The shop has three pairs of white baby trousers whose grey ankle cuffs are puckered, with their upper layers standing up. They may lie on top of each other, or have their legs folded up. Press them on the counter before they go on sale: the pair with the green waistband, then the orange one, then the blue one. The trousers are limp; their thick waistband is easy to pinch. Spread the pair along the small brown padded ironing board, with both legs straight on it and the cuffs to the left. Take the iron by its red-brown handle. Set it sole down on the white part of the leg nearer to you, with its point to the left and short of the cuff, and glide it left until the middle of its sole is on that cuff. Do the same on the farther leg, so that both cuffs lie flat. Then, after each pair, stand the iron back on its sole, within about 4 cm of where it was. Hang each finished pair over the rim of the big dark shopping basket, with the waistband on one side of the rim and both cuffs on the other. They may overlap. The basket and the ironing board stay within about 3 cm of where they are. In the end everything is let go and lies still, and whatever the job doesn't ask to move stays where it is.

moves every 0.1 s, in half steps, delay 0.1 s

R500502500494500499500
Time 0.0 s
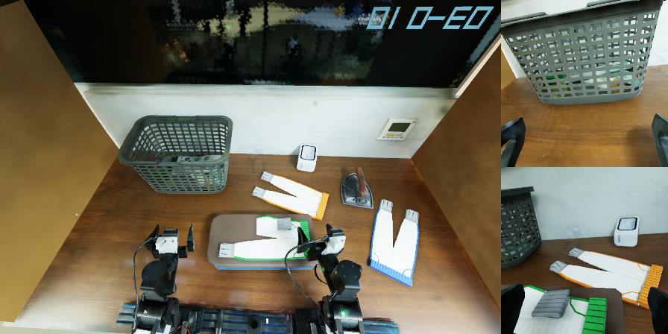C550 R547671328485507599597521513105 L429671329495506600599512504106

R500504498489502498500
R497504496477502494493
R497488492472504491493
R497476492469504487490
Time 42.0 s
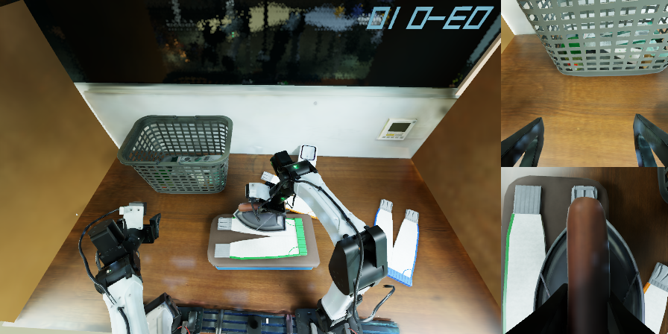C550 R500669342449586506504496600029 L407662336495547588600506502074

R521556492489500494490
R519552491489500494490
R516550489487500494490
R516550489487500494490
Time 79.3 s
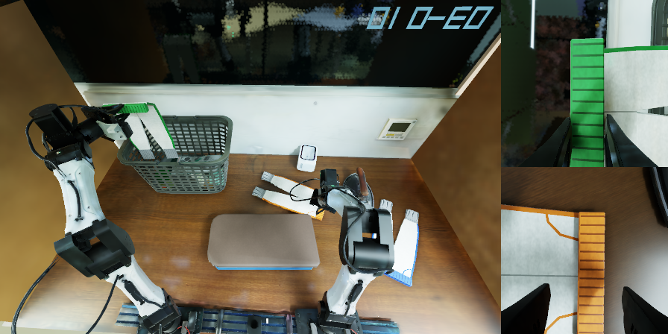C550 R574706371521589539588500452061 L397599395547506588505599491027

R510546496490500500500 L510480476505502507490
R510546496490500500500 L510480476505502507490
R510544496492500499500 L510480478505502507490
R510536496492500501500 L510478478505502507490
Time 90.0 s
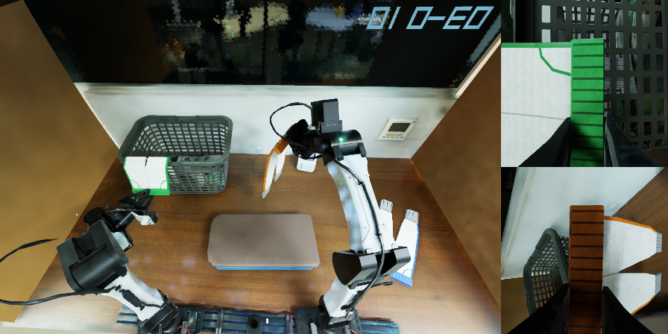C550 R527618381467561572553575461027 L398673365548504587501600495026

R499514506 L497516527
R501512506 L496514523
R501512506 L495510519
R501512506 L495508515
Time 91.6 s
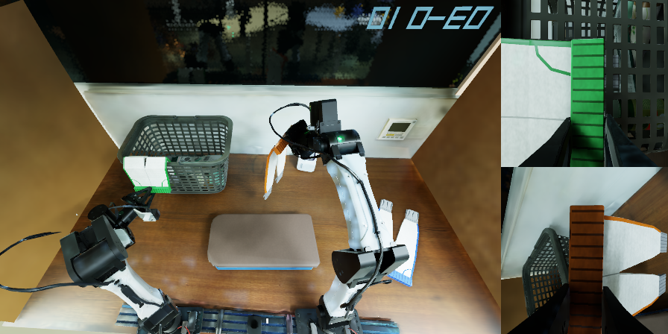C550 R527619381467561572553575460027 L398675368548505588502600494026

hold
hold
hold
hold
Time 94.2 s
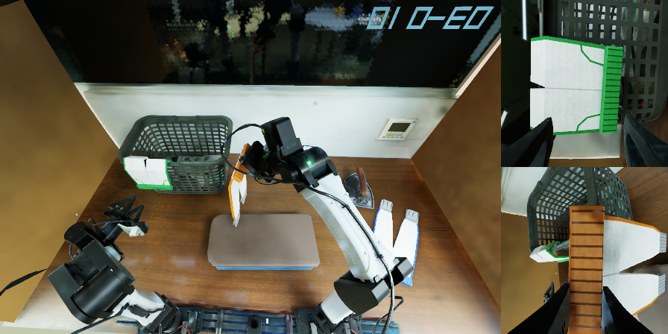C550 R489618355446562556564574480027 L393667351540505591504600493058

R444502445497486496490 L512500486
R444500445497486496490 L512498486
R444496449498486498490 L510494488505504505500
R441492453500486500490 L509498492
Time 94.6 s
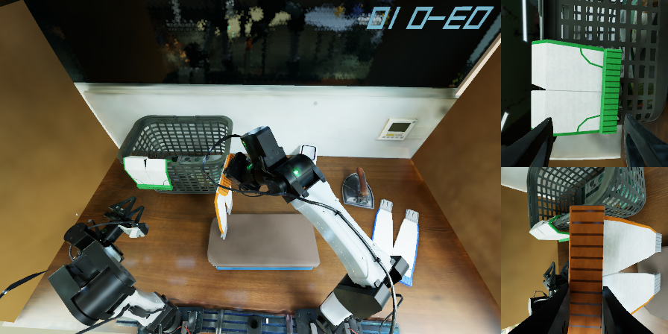C550 R478620345441564549567573486027 L394667350541505591503600493058

R440490456500486500490 L504500497
R436498458500486498490
R456510467499490494490
R477522475499494492490
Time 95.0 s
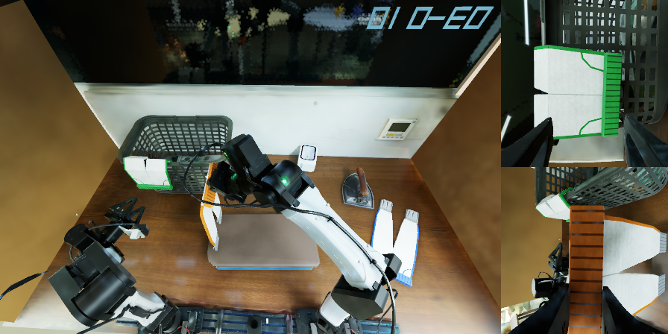C550 R468619336436564542568573493027 L394667349542504591502600494058

R514536489500498486490
R540554497499500480490
R559560500500500478490
R569554500504500479490
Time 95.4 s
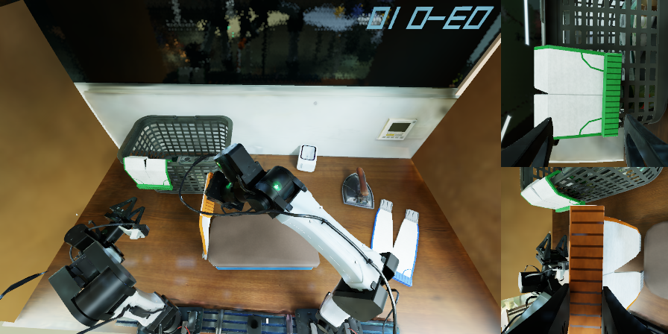C550 R468626332440570539574567493027 L394667349542504591502600494058

R578552505504500479490
R576552507506500479490
R574554507506500479490
R572558506506498477490
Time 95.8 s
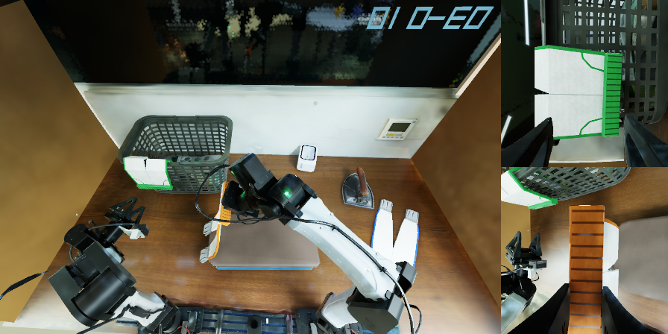C550 R479635332448576539580559493027 L394667349542504591502600495058

R572558508504498477490
R572558508504498477490
R572558508504498477490
R572558506504498475490
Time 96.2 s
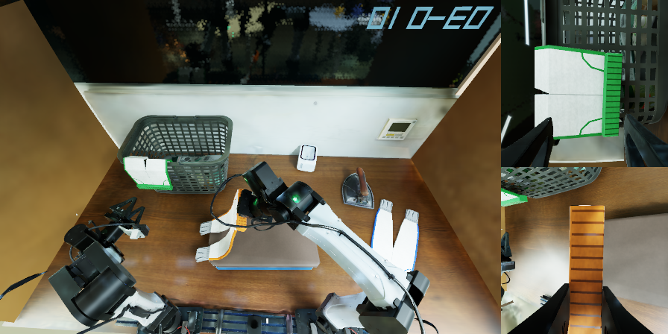C550 R489645331456581538586550493027 L394667349542504591502600494058

R572558506506498475490
R574558505506498475490
R574560505504500475490
R576560507504500475490
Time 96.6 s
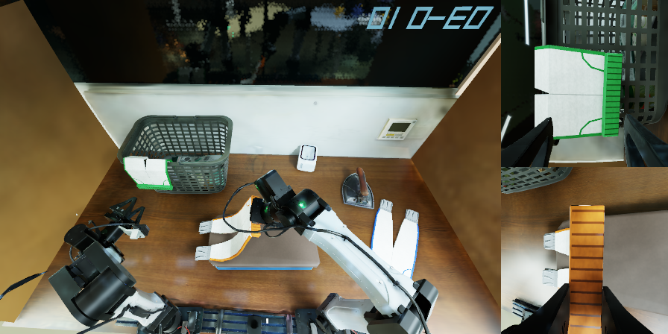C550 R499655331465586538591540494027 L394667349542504591502600494058

R574560507504498475490
R576560505504498475490
R576560503502498475490
R575562501501498473490
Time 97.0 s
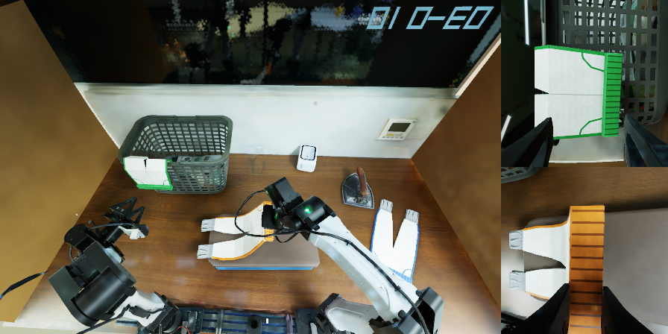C550 R510665331475589539595530494027 L394667349542504591502600494058

R575562501501498473490
R575562501501498473490
R577562501501498473490
R577562501501498473490
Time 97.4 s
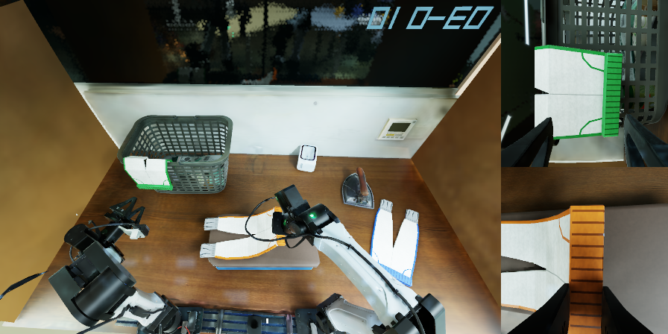C550 R520674331484591539598520494027 L394667349542504591502600494058

R579564499499498472490
R577562499499498472490
R559544498498498478490
R552538497499498480490
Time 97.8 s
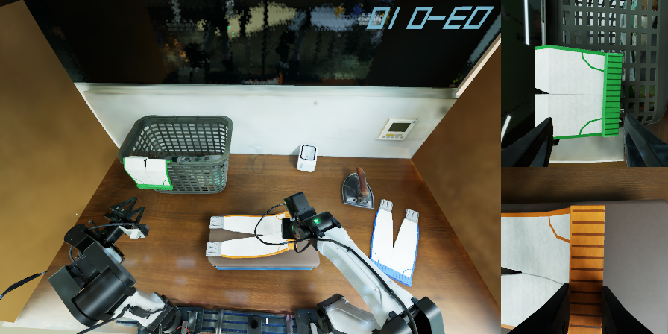C550 R531685331495592539600508494027 L394667349542504591502600494058

R550536497499498484490
R552540495497498484490
R539530493498500486490
R534524494498498490490
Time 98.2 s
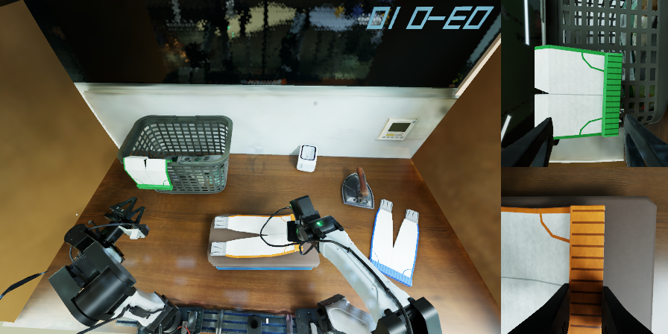C550 R536689332499592540600503495027 L394667349542504591502600494058

R532522495497500492490
R531524493497500492490
R527524493497500494490
R527522491497500494490
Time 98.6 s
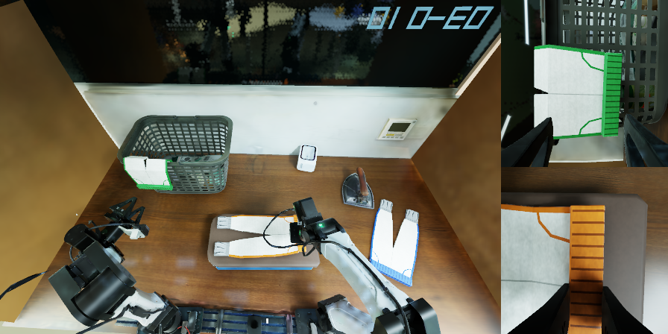C550 R539692332502592540600500495027 L394667349542504591502600494058

R523518492495500495490
R521518492
R521520494
R519520493
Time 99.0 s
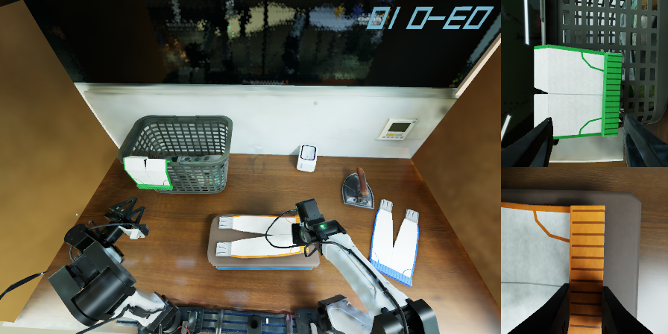C550 R541693332503591540600499495027 L394667349542504591502600494058

R513516492
R510514490
R508514490
R508512490
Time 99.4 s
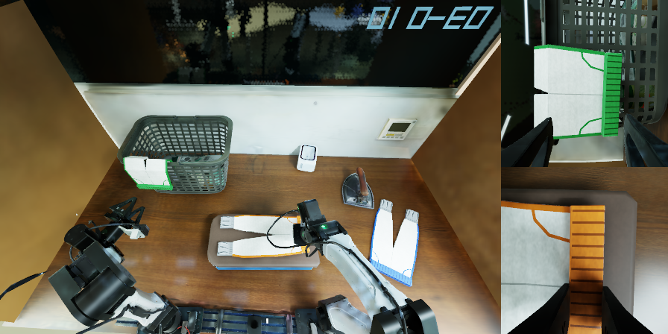C550 R542694332503591540600499495027 L394667349542504591502600494058

R509512492
R507510493
R503508495
R501506496
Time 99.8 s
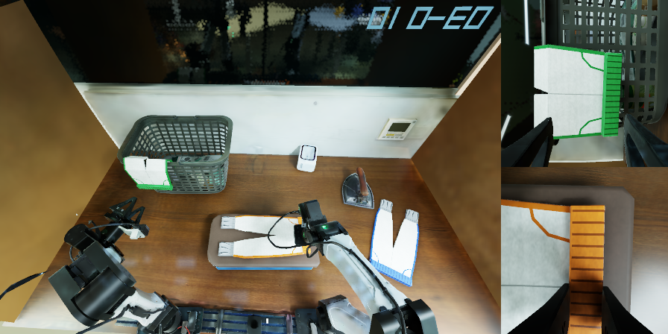C550 R543695331504592540600498495027 L394667349542504591502600494058

R502504498
R502504498
hold
hold
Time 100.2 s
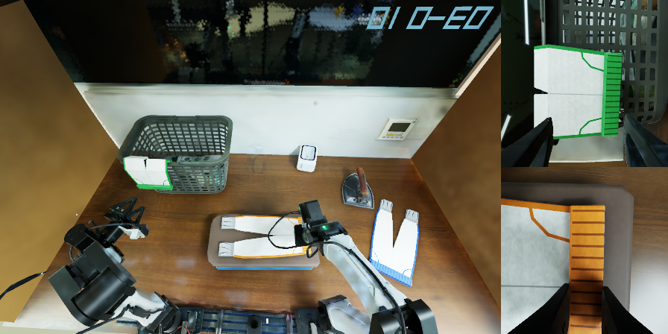C550 R543695331504592539600498495027 L394667349542504591502600494058

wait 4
R500500498500500500518
R500500498500500500518
R500500498500500500515
hold
hold
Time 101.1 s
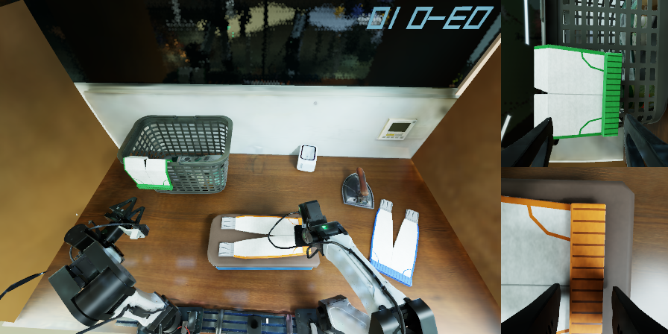C550 R544695331504592539600498495043 L394667349542504591502600494058

hold
R498486502502500502505
R498476502502500502505
R499444506502500502518
R498414513506500501516
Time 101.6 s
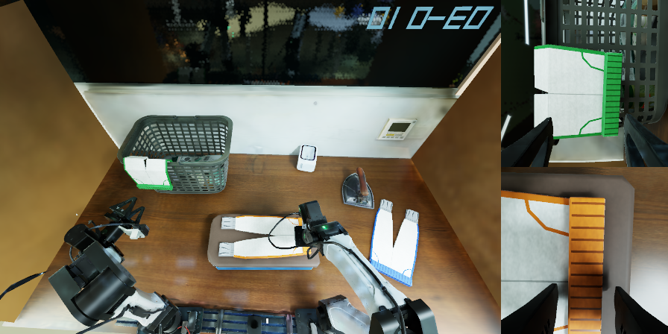C550 R544695327505594533600496495056 L394667349542504591502600494058

R508402537515502504514
R521408551517502503507
R540436558513504502500
R549458562511502502500
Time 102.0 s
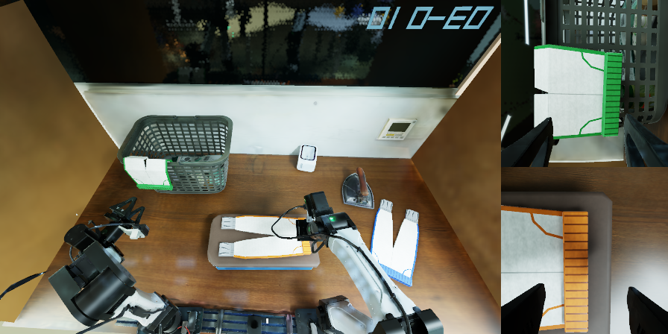C550 R547685331506593536600497492069 L394667349542504591502600494058

R558476565508500501500
R559476569508498501500
R559474573510498500500
R560472575510498500500
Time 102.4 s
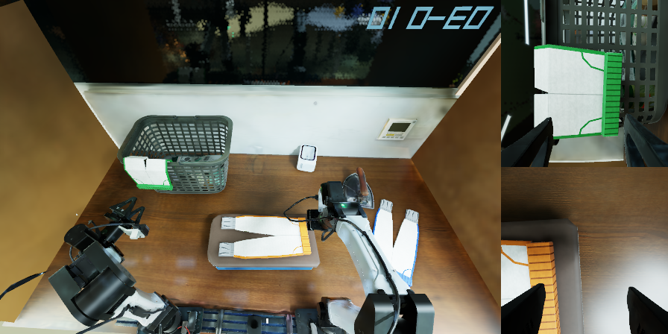C550 R558684339507594535599497487069 L394667349542504591502600494058

R560474575510498500500
R562474575512500500500
R564474574512500500500
R564474574512500500500
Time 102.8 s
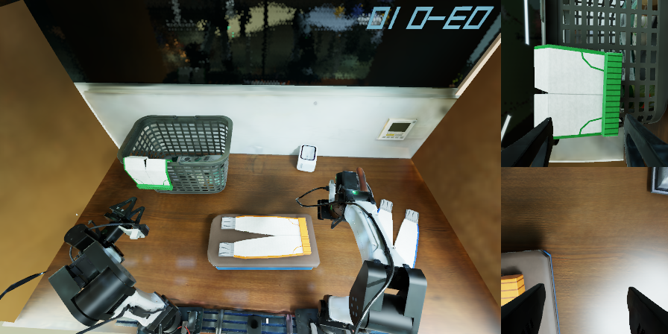C550 R569684348508593535599498483069 L394667349542504591502600494058

R566474576510500500500
R566474576510500498500
R568474576510502498500
R567476572510502498500
